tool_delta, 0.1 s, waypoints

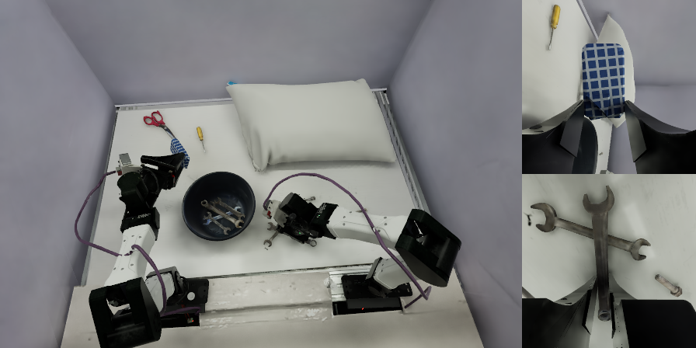R 101 952 280, -37 92 17, 39 -1 92, 14. L -259 776 457, 16 23 96, 26 -95 18, 51. Camera 969, -1 88 47, 100 1 0

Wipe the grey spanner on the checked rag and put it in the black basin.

R516500451501498502486 L443510486497486503460
